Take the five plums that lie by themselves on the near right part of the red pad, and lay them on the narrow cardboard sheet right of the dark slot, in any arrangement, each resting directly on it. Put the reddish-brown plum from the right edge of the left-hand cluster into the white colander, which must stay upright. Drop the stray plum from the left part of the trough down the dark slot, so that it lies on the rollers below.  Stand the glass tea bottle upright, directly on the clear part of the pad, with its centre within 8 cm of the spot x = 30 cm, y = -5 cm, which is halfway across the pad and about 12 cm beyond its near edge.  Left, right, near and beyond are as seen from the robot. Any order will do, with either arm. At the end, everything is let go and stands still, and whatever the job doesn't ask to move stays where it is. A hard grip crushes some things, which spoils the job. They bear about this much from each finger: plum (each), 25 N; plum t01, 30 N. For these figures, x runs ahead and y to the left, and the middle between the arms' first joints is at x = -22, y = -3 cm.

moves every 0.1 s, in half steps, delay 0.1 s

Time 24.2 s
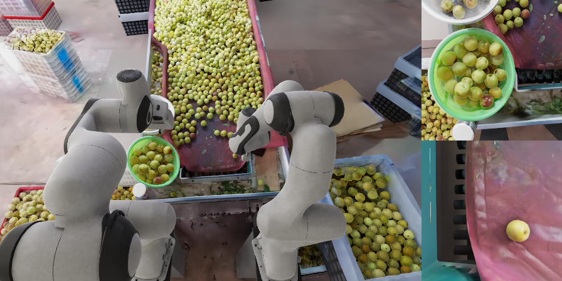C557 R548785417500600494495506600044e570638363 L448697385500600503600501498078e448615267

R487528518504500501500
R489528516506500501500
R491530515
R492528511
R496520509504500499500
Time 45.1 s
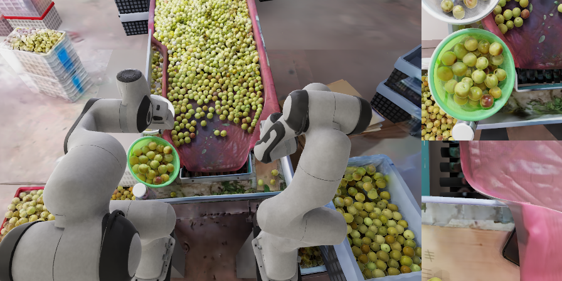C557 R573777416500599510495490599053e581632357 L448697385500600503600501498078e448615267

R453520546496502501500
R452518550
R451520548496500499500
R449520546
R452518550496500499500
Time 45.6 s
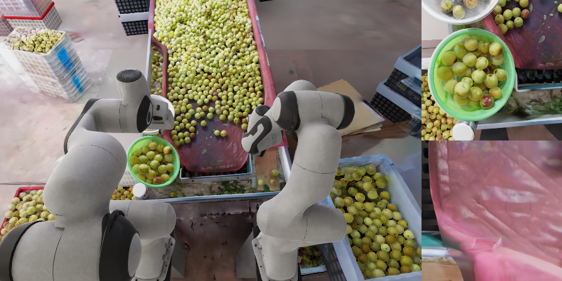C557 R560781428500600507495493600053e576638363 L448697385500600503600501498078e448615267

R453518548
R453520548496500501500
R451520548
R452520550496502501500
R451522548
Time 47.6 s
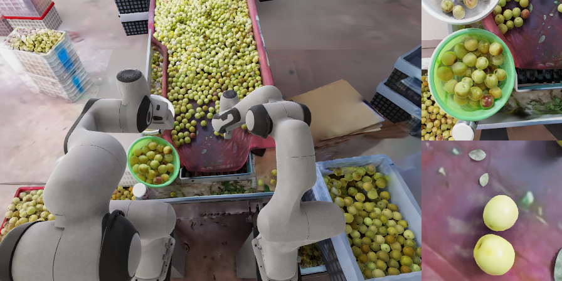C557 R530796458500600500496500600053e563666378 L448697385500600503600501498078e448615267

R496514501
R498512502
R498508502
hold
hold
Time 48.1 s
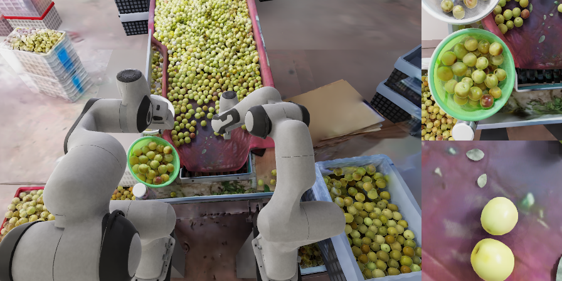C557 R529797458500600500496500600053e562669378 L448697385500600503600501498078e448615267

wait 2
R498520500
R498534502
R498530502
R497522504
R498514502
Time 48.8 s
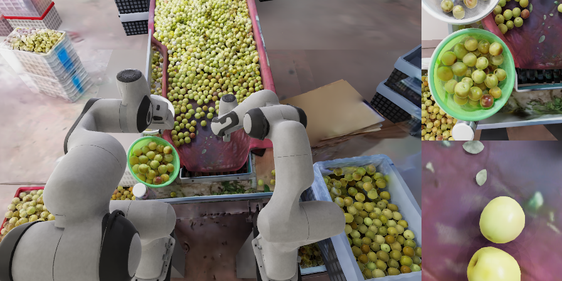C557 R529803458500600500496500600053e562673379 L448697385500600503600501498078e448615267

R498520500
R498520500
R497514504
R498514502
R498510502
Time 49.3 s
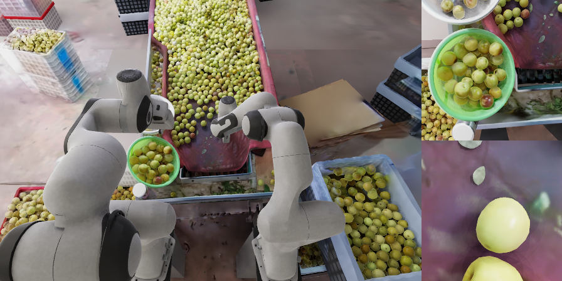C557 R528807458500600500496500600053e561676380 L448697385500600503600501498078e448615267

R498510500
R498508502
R500508500500500500483
R500506502500500500483
R500502500500500500494
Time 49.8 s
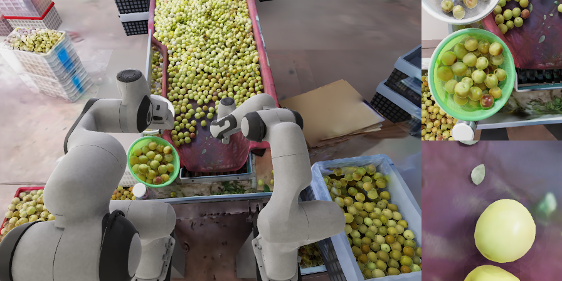C557 R528808458500600500495500600038e561678380 L448697385500600503600501498078e448615267

R500498498
hold
hold
hold
hold
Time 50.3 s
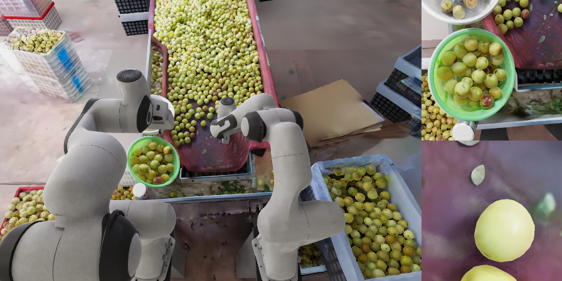C557 R528808458500600500495500600038e561677380 L448697385500600503600501498078e448615267

hold
hold
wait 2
R502460498
R505422495502500500500
R518390481504500499500
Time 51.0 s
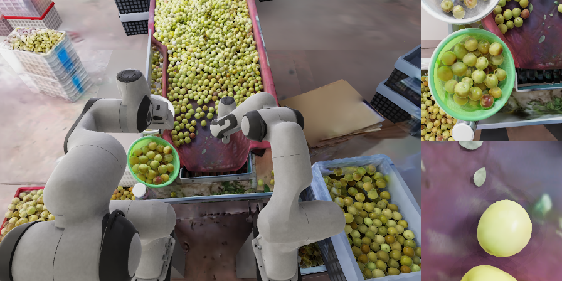C557 R528801458500600501495499600038e562671378 L448697385500600503600501498078e448615267

R526392466504500501500
R541416451
R549432442504500501500
R549460440
R544476445504498501500
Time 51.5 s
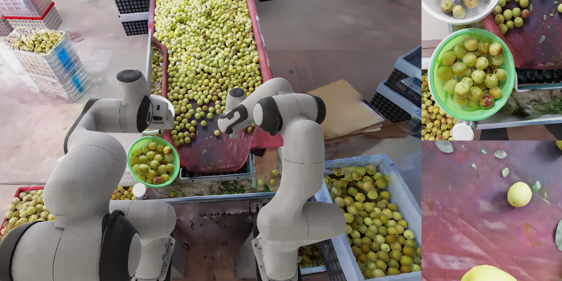C557 R539779446500600505496495600038e567647369 L448697385500600503600501498078e448615267

R543486451
R545490451504498501500
R546494447
R544502447504500501500
R546502449
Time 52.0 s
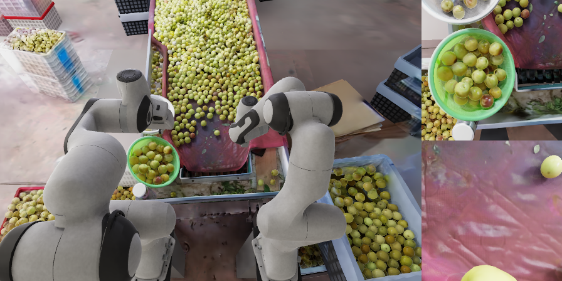C557 R551777433500600507496493600038e572638363 L448697385500600503600501498078e448615267

R546502449504498499500
R546502449504498499500
R544504449
R544504449504500501500
R546504449
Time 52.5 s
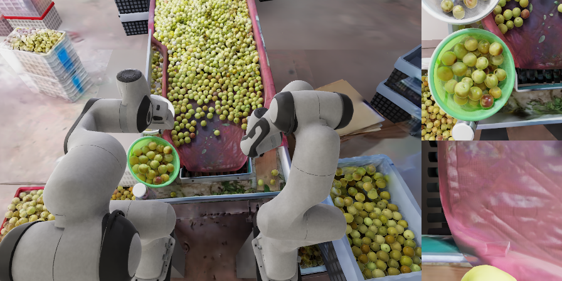C557 R563778419500600510496490599038e575634360 L448697385500600503600501498078e448615267

R546506449504498501500
R543512451
R543518453504498501500
R541526454
R538534456504498501500
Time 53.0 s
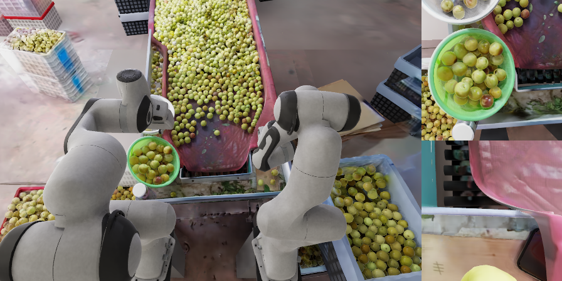C557 R575782406499599512496488599038e577635360 L448697385500600503600501498078e448615267

R533544463
R531550465504498499500
R525558474
R520560479504500501500
R509540494
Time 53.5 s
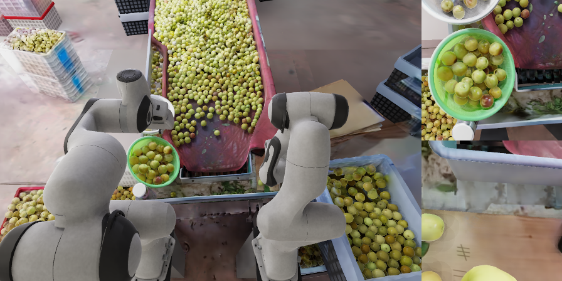C557 R583795396499599515496485599038e577645368 L448697385500600503600501498078e448615267

R507534497
R505532497
R505534497
R502530498
R500524502
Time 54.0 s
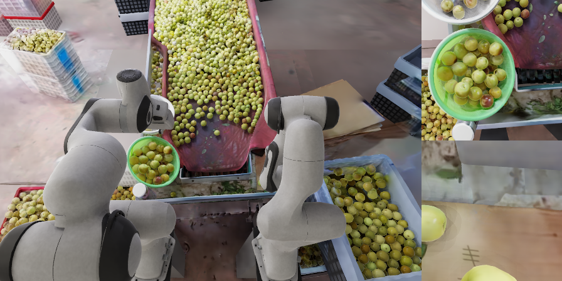C557 R585802395499599515496485599038e577654374 L448697385500600503600501498078e448615267

R500524500
R498522502
R498518502
R498518502
R498514502
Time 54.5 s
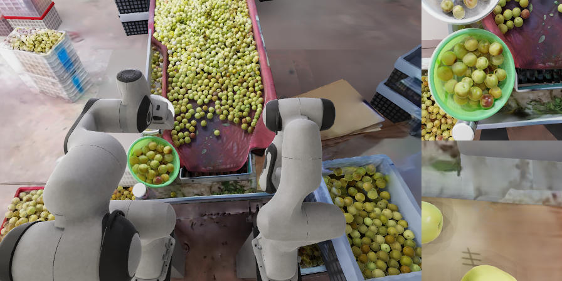C557 R585806395499599515496485599038e576658375 L448697385500600503600501498078e448615267

R498514502
R498514502
R498514502
R495510503
R496504501
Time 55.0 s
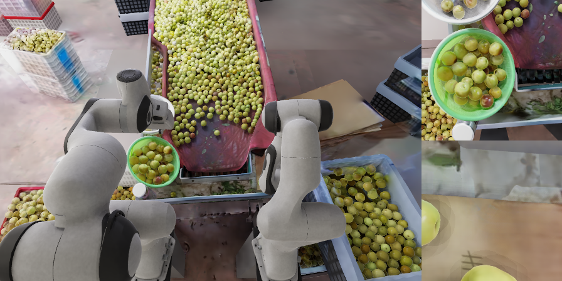C557 R585808395499599515496485599038e576661376 L448697385500600503600501498078e448615267

R496504501
hold
R498504502
R498502500
R500502500
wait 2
R500498500500500500509
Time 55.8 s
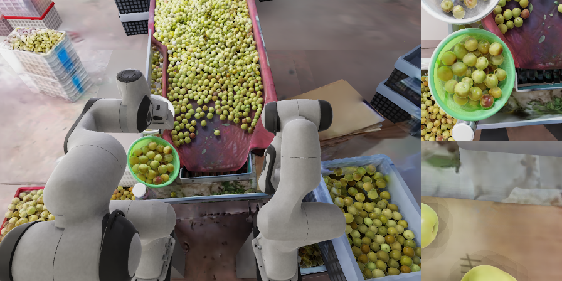C557 R585809395499599515496485599038e576660376 L448697385500600503600501498078e448615267

R500494500500500500509
R500466500500500500506
R500438500
R493404503
R488394508496498499500
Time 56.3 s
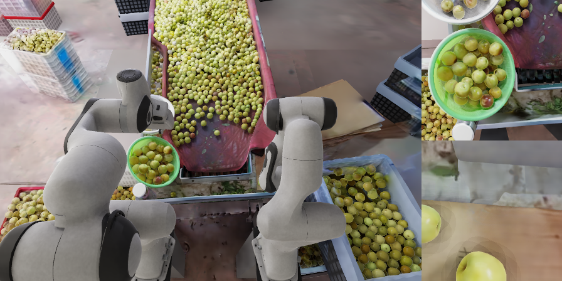C557 R584798396499599516496484599046e576651371 L448697385500600503600501498078e448615267

R469410527494500499500
R452432542494500501500
R446464549
R453480544496500499500
R458492543
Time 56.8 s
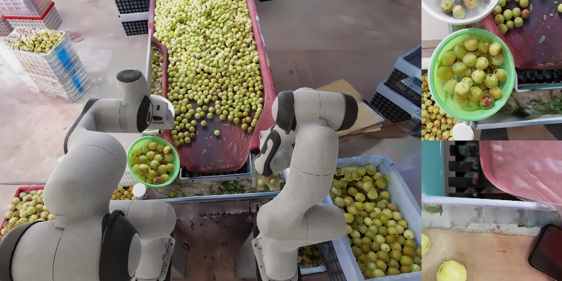C557 R574782406499599512495488599046e576634360 L448697385500600503600501498078e448615267

R451494546496502499500
R451498548
R453504548496500499500
R453508548496500501500
R450508550
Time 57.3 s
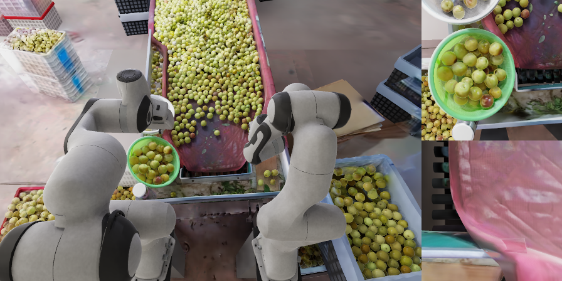C557 R560782419499600509495491599046e573636362 L448697385500600503600501498078e448615267

R452506550496500499500
R455510547
R451510548496502499500
R453508548
R454508551496500499500
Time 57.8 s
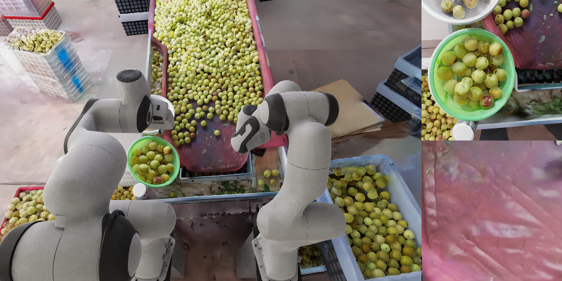C557 R547784431499600507495493600046e569642366 L448697385500600503600501498078e448615267

R454508551
R452508550496500499500
R453510548
R455510549496500499500
R454516551
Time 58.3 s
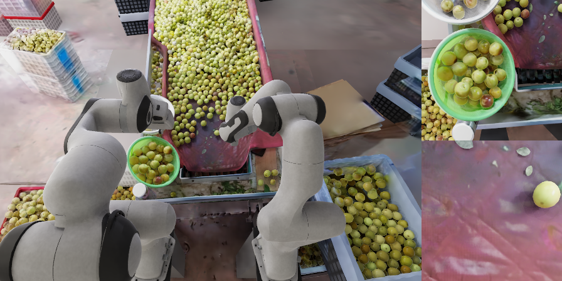C557 R534786444499600504495496600046e564651371 L448697385500600503600501498078e448615267

R452518550496502499500
R455520549
R474512530
R484512523498500498500
R484514522
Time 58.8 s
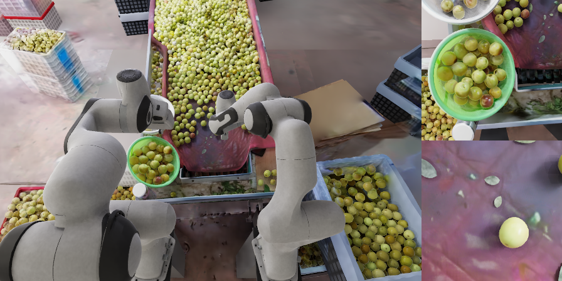C557 R525790453500600502495498600046e560660375 L448697385500600503600501498078e448615267

R482514523
R485514518
R494512513498500500500
R493514515
R492514511
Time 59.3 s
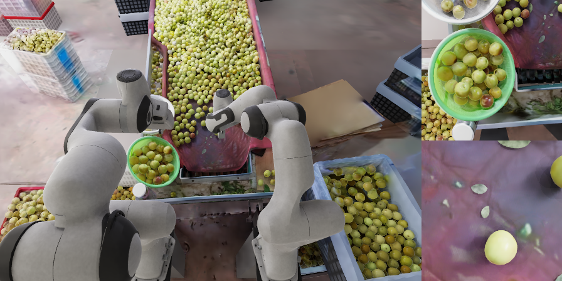C557 R521794457499600501495499600046e558666377 L448697385500600503600501498078e448615267

R495512507
R497512506
R499508506
R501508504
R502510502
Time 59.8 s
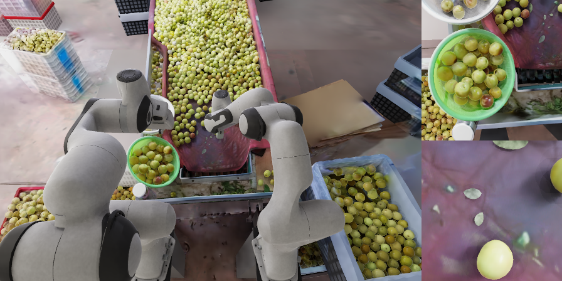C557 R519796459499600500495499600046e557670378 L448697385500600503600501498078e448615267

R502508502
R502504502
R501498504
R504500503
hold
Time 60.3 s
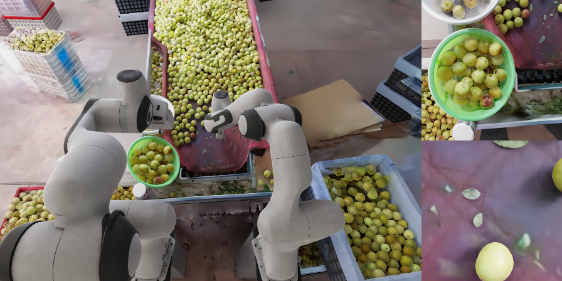C557 R519797459499600500495500600046e557671378 L448697385500600503600501498078e448615267

hold
hold
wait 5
R498516500
R496532501
R496530501498500500500
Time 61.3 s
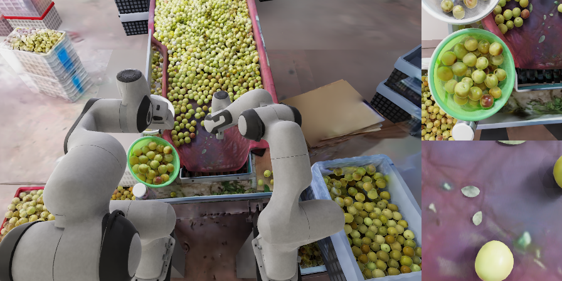C557 R519800459500600500495500600046e557672378 L448697385500600503600501498078e448615267

R495524503
R498514502
R496520499
R498520500
R497514504
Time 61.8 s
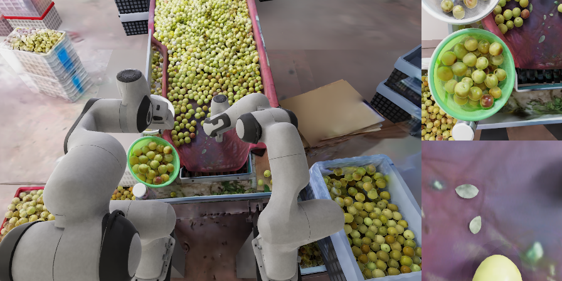C557 R518806459500600499495501600046e556678379 L448697385500600503600501498078e448615267

R498512502
R498510500
R498510502
R498510502
R500508502500500500486
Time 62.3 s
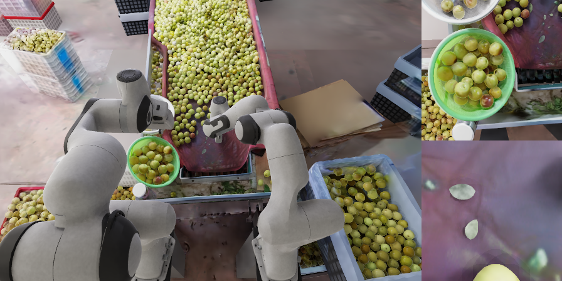C557 R518808459500600500495500600046e555680379 L448697385500600503600501498078e448615267

R500504500500500500486
hold
hold
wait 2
R505462497502500500500
R508424491
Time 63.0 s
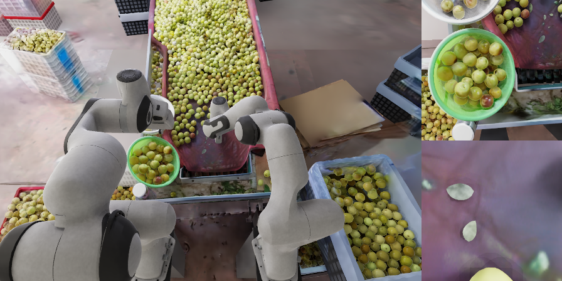C557 R518808459500600500495500600034e556677378 L448697385500600503600501498078e448615267

R518406479502500498500
R524422468502500500500
R534446457
R541450452504500501500
R544456449
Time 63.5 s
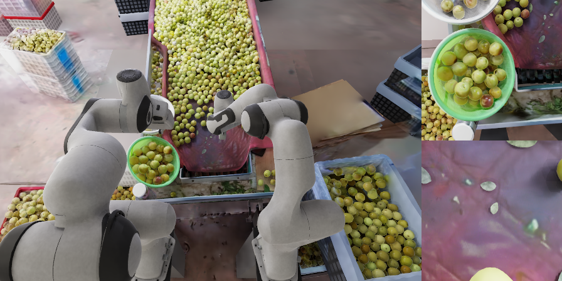C557 R525788452500600503495497600034e559658374 L448697385500600503600501498078e448615267

R542468447504500501500
R544482447
R548484448504500501500
R546486445
R546490445504500501500
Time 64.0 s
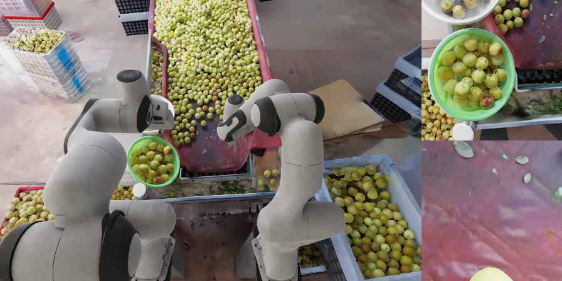C557 R537782438500600505496495600034e565645368 L448697385500600503600501498078e448615267

R546496445
R546496445504498501500
R546494447
R546494447504500501500
R546496447
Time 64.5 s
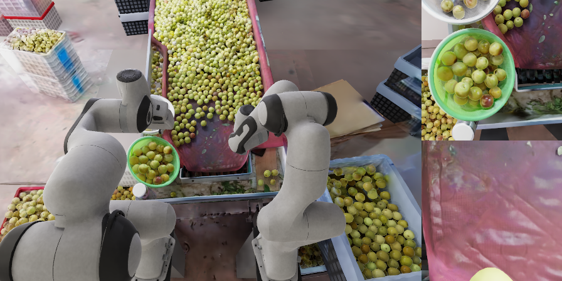C557 R549781425500600508496492600034e568638363 L448697385500600503600501498078e448615267

R544496445
R544496445502498500500
R546498447504498499500
R546506445
R544510447504500501500
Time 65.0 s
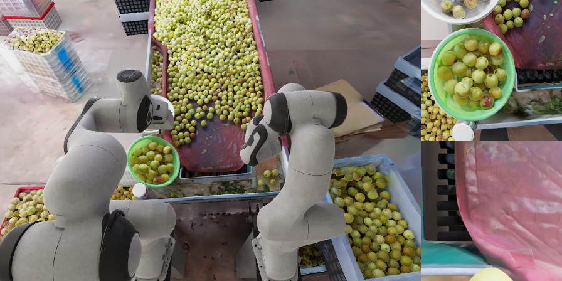C557 R561782411500600510495490599034e571635361 L448697385500600503600501498078e448615267

R541516452
R543524453504498501500
R536538456
R531546461504500501500
R524554470
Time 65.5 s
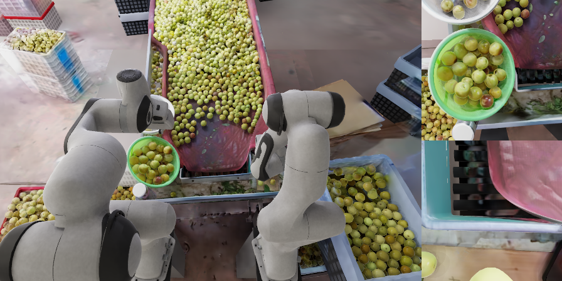C557 R572789399499599512496488599034e570640365 L448697385500600503600501498078e448615267

R520558477504500499500
R510538490
R505532497
R503530496
R505532495
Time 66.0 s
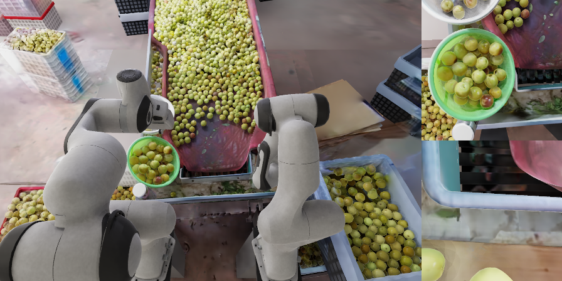C557 R575800395500599514496486599034e567651372 L448697385500600503600501498078e448615267

R500528498502498500500
R500520502
R500520500
R500520498
R500516500
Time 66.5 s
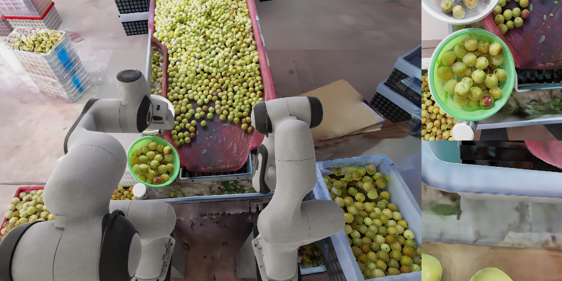C557 R575806395500599515495485599034e567658375 L448697385500600503600501498078e448615267

R498516500502500500500
R498510500
R498512500
R500512502
R498512500
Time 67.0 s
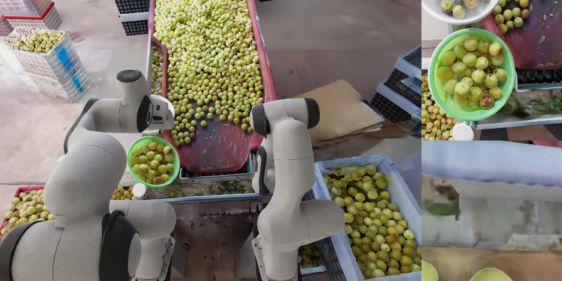C557 R576809395500599515495485599034e566661376 L448697385500600503600501498078e448615267

R498506500
Re510498500
Re512498500
hold
hold
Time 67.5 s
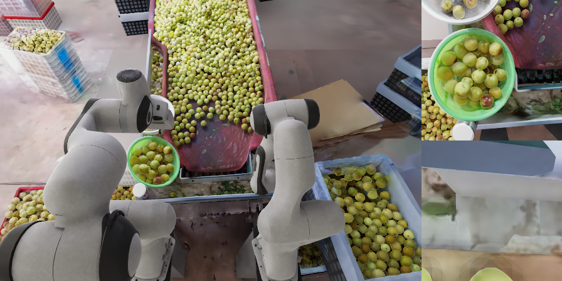C557 R576810395500599516495484599034e567662377 L448697385500600503600501498078e448615267

hold
hold
hold
hold
hold
hold
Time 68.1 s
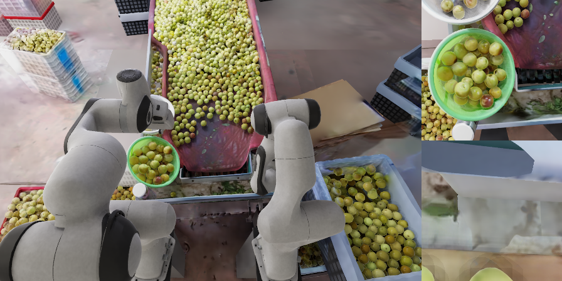C557 R575810395500599515495485599034e567662377 L448697385500600503600501498078e448615267

hold
hold
R500496500500500500508
R500494500500500500508
R500468498500500500507
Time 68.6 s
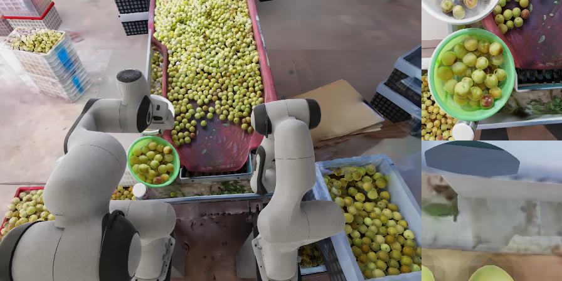C557 R575809395500599515495485599040e568659375 L448697385500600503600501498078e448615267

R500446498
R494418497
R489412494
R470422486497508504500
R456436482497514506500
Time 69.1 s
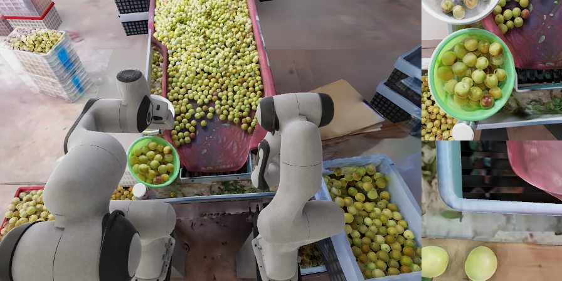C557 R573790394499599515498485599040e568643367 L448697385500600503600501498078e448615267

R442456482497522508536
R440468481496530509536
R434480480494532511521
R434486480494530511500
R434490480494530511500
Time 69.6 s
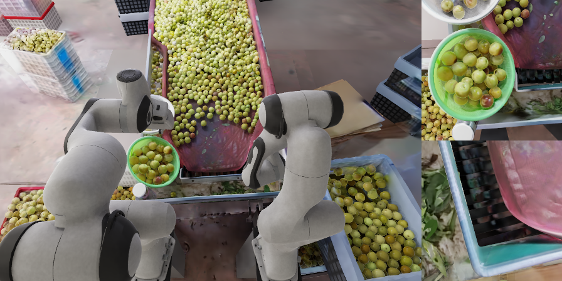C557 R556782389494599512524490597076e566633358 L448697385500600503600501498078e448615267

R433494480496532511500
R433498480496532511500
R434500480496530511500
R433502480496530511500
R433504480496532511500
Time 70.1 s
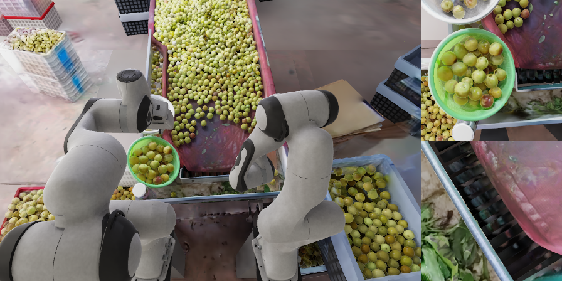C557 R539780384487599510552498585076e562632357 L448697385500600503600501498078e448615267

R431506479496532511500
R430506481496530511500
R430506483496530511500
R432504482496532511500
R431504479496532511500
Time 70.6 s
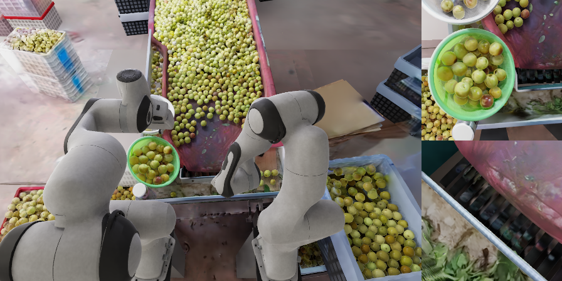C557 R521781378479597511574508566076e556635358 L448697385500600503600501498078e448615267

R431504479496532511500
R430506481496532511500
R432506484496530511500
R432508482496530511500
R432508482496532511500
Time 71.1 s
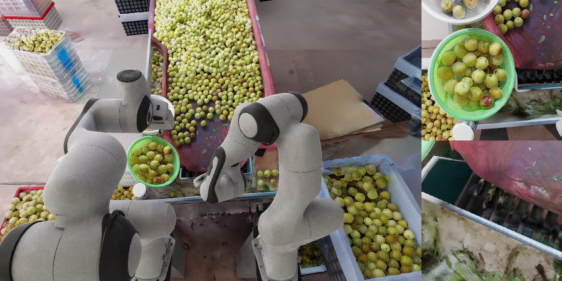C557 R504781373473595513589519542076e549639360 L448697385500600503600501498078e448615267

R434510480496526509500
R442510484497518508500
R465508492499510504500
R472510495e469510490
R473510493e464508485
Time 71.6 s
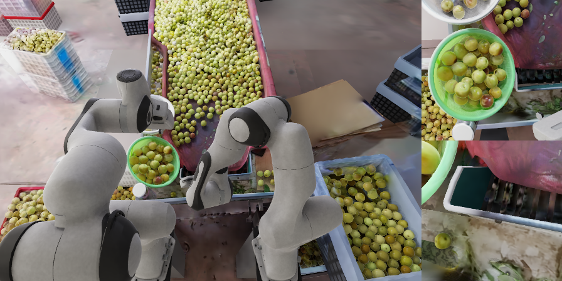C557 R492783369470594515593525528076e541644360 L448697385500600503600501498078e448615267

R471510493
R479510494
R486512500
R484512499
R488508498
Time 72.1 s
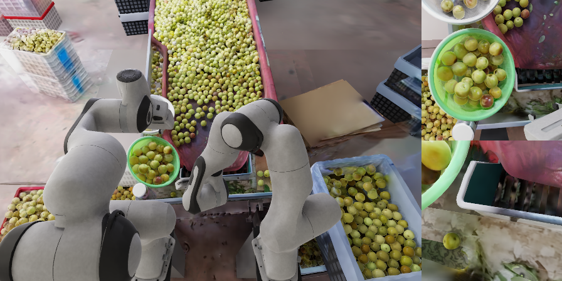C557 R486785368470594515592525528076e536646358 L448697385500600503600501498078e448615267

R492510499
R492514499
R488518498
R490514498e477510492
R496508501e484502489
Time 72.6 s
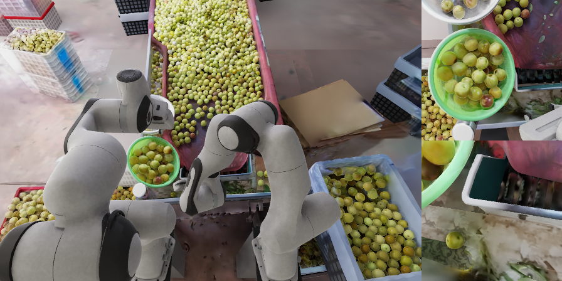C557 R485787367470594515593525528076e534647358 L448697385500600503600501498078e448615267

hold
hold
hold
hold
hold
